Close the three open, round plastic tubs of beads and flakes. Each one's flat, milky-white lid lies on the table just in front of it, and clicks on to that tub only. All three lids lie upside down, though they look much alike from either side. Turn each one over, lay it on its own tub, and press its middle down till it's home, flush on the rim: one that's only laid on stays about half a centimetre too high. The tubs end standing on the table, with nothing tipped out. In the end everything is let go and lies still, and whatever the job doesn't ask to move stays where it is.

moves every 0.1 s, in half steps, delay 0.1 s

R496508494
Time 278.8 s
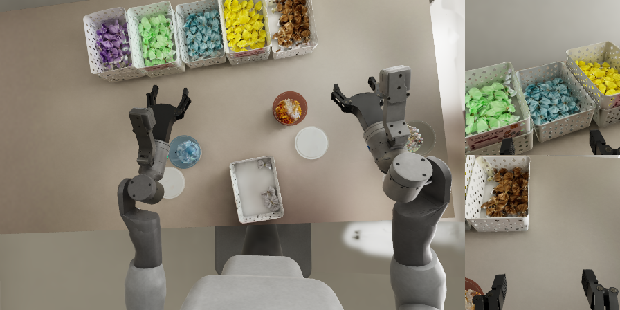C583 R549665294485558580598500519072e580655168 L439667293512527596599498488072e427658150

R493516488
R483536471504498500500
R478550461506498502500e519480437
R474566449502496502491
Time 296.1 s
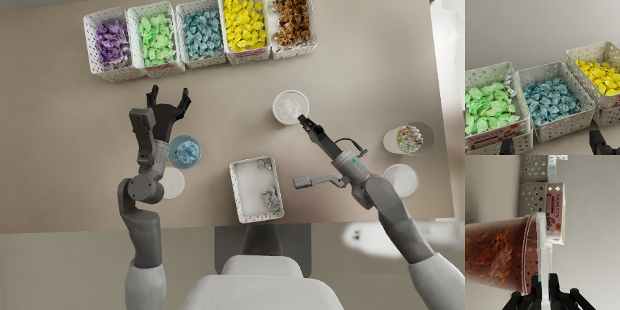C583 R521690278435519574487402515008e598643164 L439667293512527596599498488072e427658150

R498502500500500500505
hold
hold
hold
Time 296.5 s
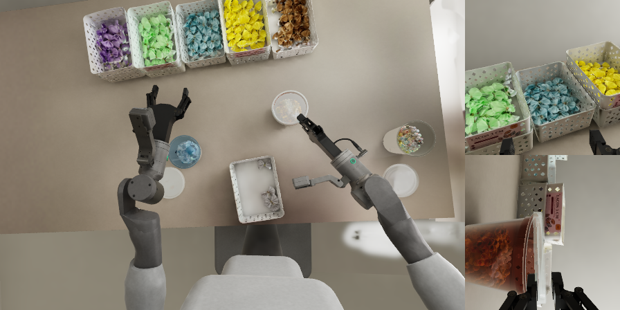C583 R520690278435519574488402515014e598643164 L439667293512527596599498488072e427658150

hold
R504500494
R508500490
R517500483
R521498477
R519490481490502502500
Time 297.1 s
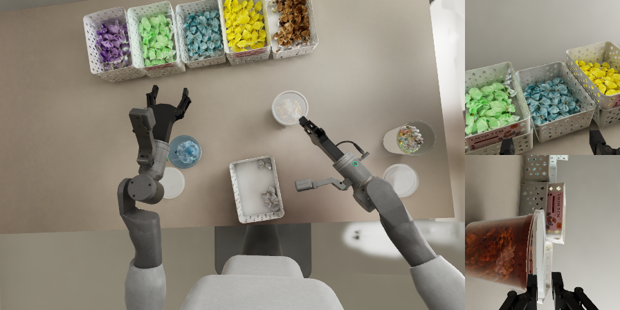C583 R523690275435519574487402514014e600642162 L439667293512527596599498488072e427658150

R513482487482504505500
R502472498476506507500
R494474502468506506500
R487476513466508506500
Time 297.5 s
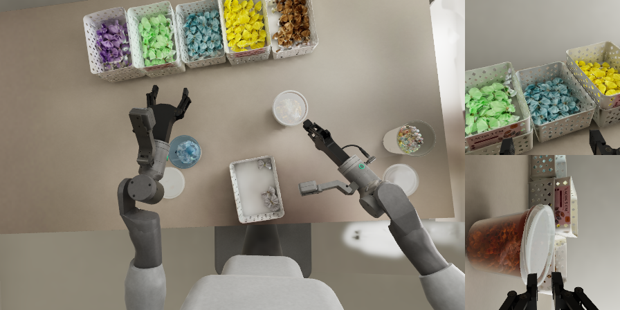C583 R524688274438531572492406534014e602639161 L439667293512527596599498488072e427658150

R483484519468510506500
R479486525468512508494
R477488525468512508494e486520533
R479486527470514507495e482522537
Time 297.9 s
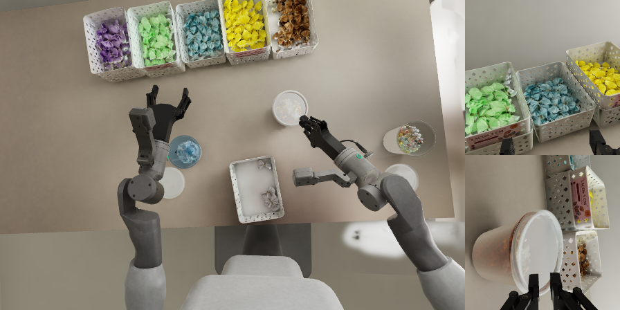C583 R521687277442547566500418558007e600642165 L439667293512527596599498488072e427658150

R477488523470514505500
R475494525470516507495
R475500527470516507500
R475510527470518505500
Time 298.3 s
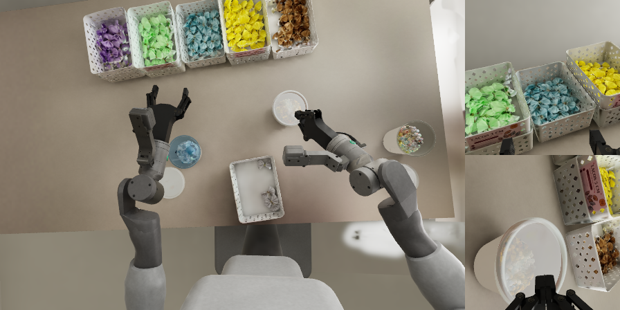C583 R517688282448561560510435575000e594647173 L439667293512527596599498488072e427658150

R479514529470518503500
R483508519482510503500
R489506516490508502500
R492518510488508501500
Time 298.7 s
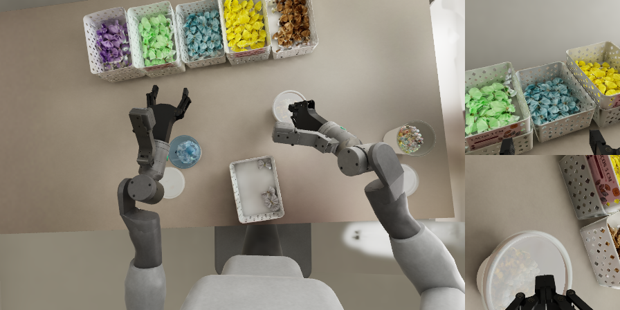C583 R515691286453569555519447583000e588651181 L439667293512527596599498488072e427658150

R492510508492504502500
R496510504
R498514498
R500512498
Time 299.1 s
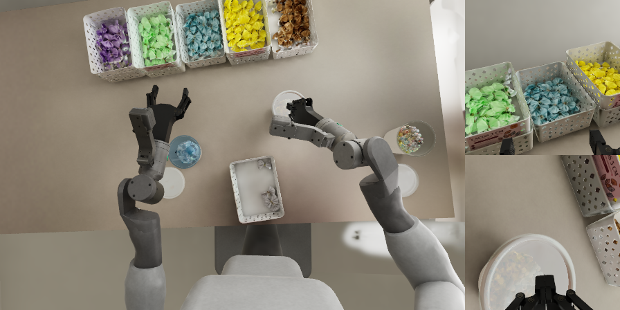C583 R514693287453570554520449584000e586652182 L439667293512527596599498488072e427658150

R502512494
R502512494
R502514492
R506516490
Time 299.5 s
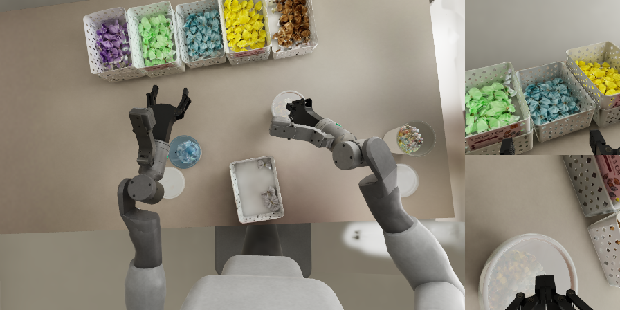C583 R514694287453570554520449583000e586652182 L439667293512527596599498488072e427658150

R507518488
R507520488
R507518488
R507518488
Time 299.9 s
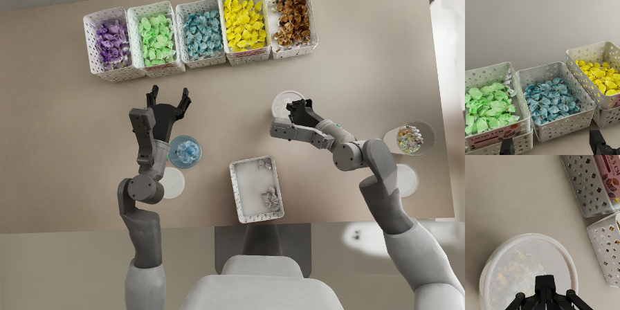C583 R514694287452569555521448583000e586652181 L439667293512527596599498488072e427658150

R506518490
R506518490
R506518490
R506518490
R507518488
R506518490
R506518490
R506518490
R506518490
R506518490
R506518490
R504512490
R504506492
R504490492500502502500
R504474492504502506500
R519468483507508512514
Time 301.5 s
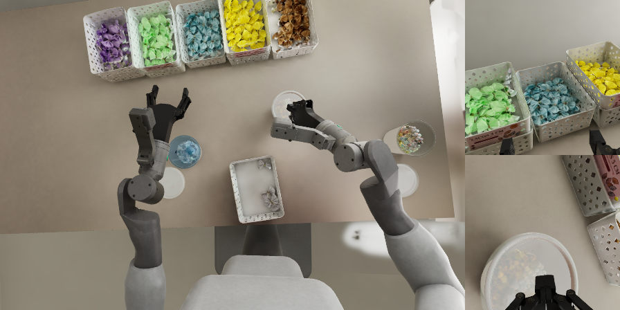C583 R514692286452568555522449583000e587651178 L439667293512527596599498488072e427658150

R533464474509514514506
R546486454503518512506
R553498448499520512500
R553504448497520512500
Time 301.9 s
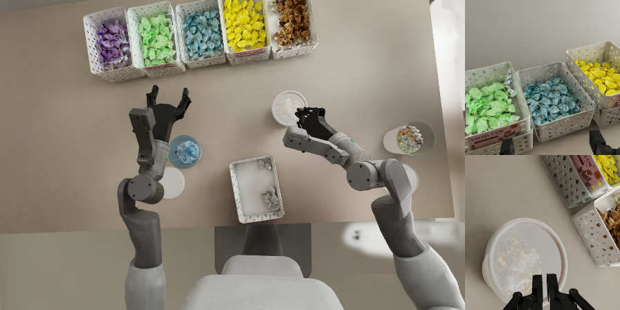C583 R522688279453561564537448577006e589649165 L439667293512527596599498488072e427658150

R553506448498520510506
R555508447496520510505
R557510445495520512500
R538506464498514508500
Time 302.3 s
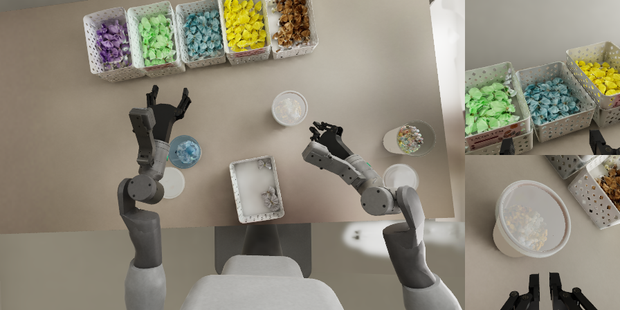C583 R533688270457558569551453572010e589645149 L439667293512527596599498488072e427658150

R538508464498514506505
R546502458500518510505
R557508447497520512500
R538508464498514508500e498468454
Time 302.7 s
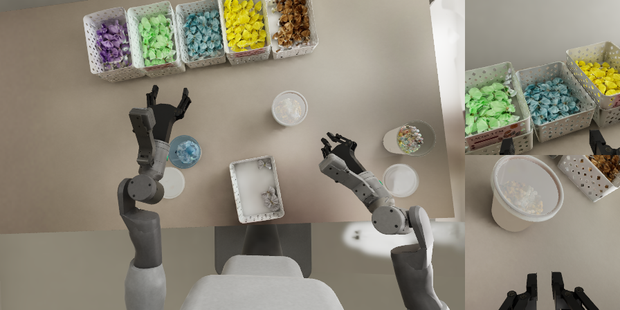C583 R541690262462556573562457566015e588639137 L439667293512527596599498488072e427658150

R538508464498514506506
R546504456500516508506
R557508447497520512500
R538506464498514508500
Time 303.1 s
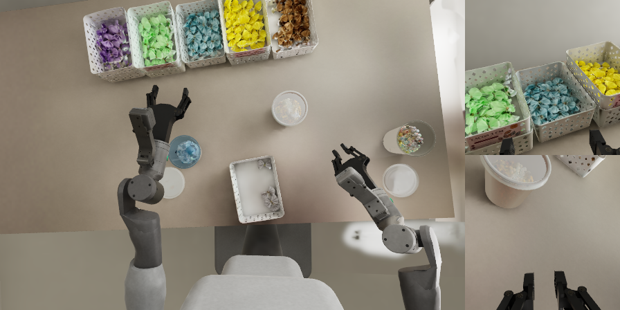C583 R550691254466555577572462559020e585632127 L439667293512527596599498488072e427658150

R540506466498516506505
R550504458500520510505
R559508449499522512500
R566512451499524512506
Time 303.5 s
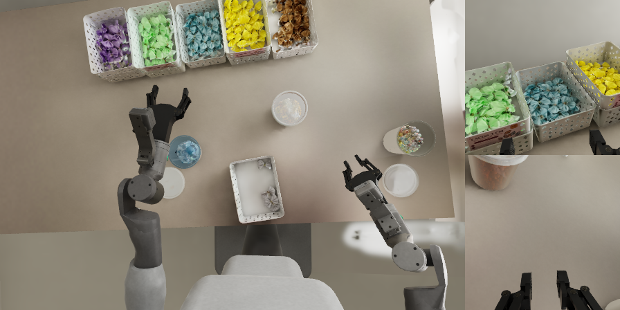C583 R559691247472552581581467549025e580626119 L439667293512527596599498488072e427658150

R570512457499526514505
R556510469500522510500
R559508479499524512506
R567504485501530518506
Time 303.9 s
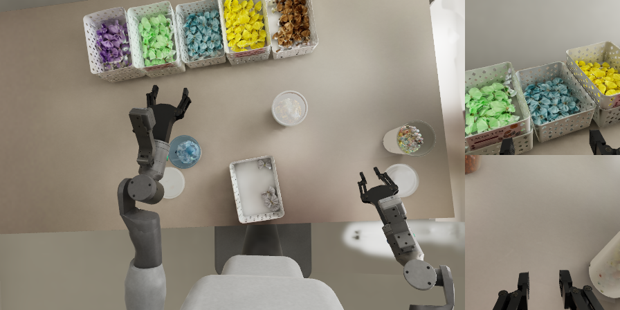C583 R570693241481550585591476535031e574622114 L439667293512527596599498488072e427658150

R577506486503534518509
R575506488503534518506
R546504494502520510500
R542502498504516508506
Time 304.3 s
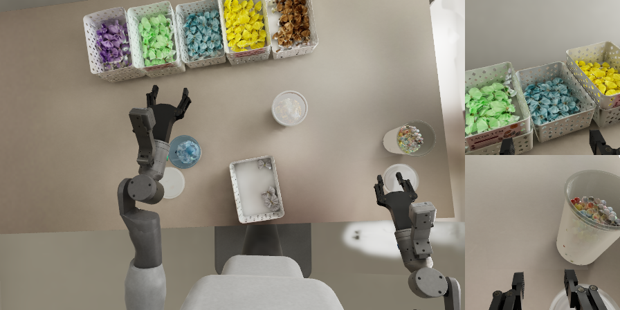C583 R583694238493547588598486516040e569622113 L439667293512527596599498488072e427658150

R546500498505520512505
R548502496504520510500e500502502
R526500497502512506500e510496500
R522500497502508504505
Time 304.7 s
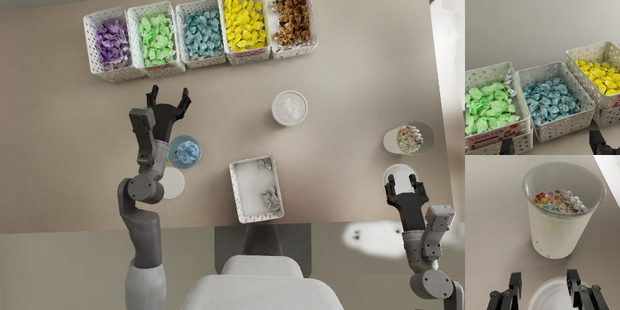C583 R591694238500544590600493503044e568623113 L439667293512527596599498488072e427658150

R522502495502510506505
R524502497502510504500
R520500499502508504500
R520500499502508504500
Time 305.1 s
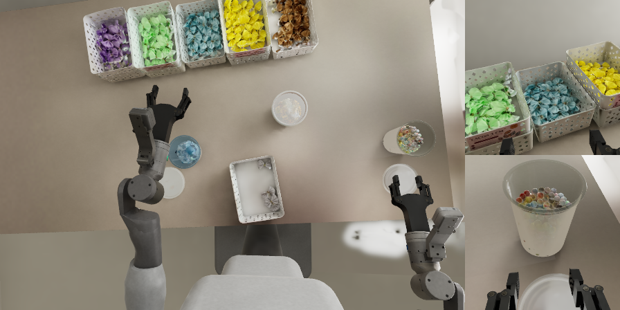C583 R594695237504544590600497498049e568623113 L439667293512527596599498488072e427658150

R516500499502506502500
R514500499502506502500e512496501
R516498499502506504500e514494501
R512500499502504504500
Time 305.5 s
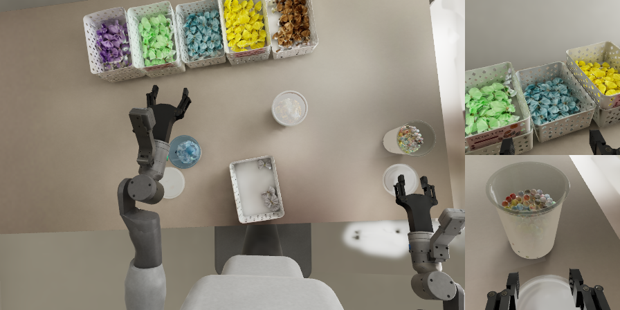C583 R597695237507542590600499493049e568624114 L439667293512527596599498488072e427658150

R508500498
R504498500
hold
hold
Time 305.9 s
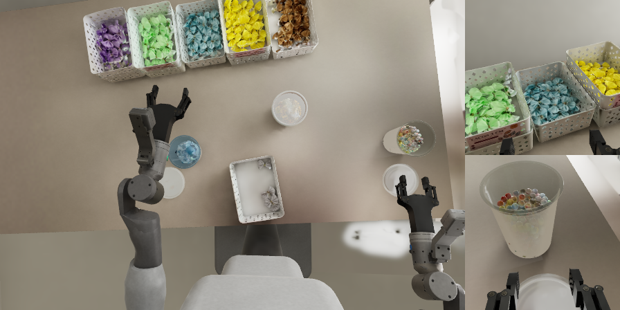C583 R598695237507542590600500492049e569624114 L439667293512527596599498488072e427658150

R504506506498500500500
R503514512494500500500
R503532524488500501500
R500544532484500501500
R502548540484500501500
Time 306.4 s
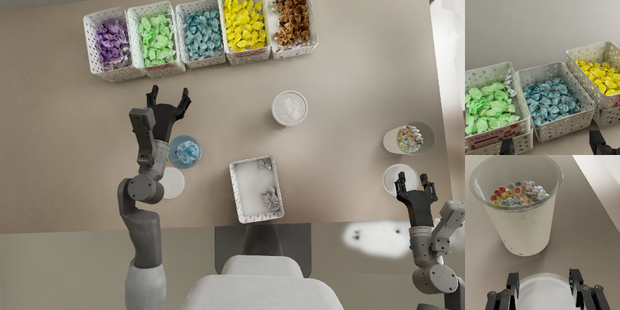C583 R599701241507549587600500491049e572627117 L439667293512527596599498488072e427658150

R502550542482498501500
R500542534486498499500
R501534528490500500500
R500526510
